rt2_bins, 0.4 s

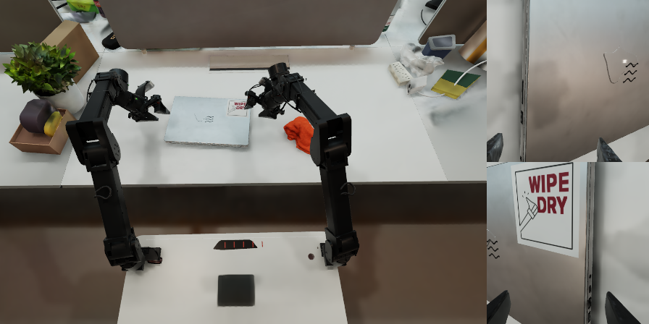R 520 -74 79, 24 54 -81, -10 -81 -57, 62. L 506 272 79, 17 -57 -80, -4 -82 57, 62. Camera -122 -23 871, 47 -1 -88, -2 -100 0

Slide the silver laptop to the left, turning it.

0 128 130 116 128 129 129 76 128 126 115 129 130 124 77
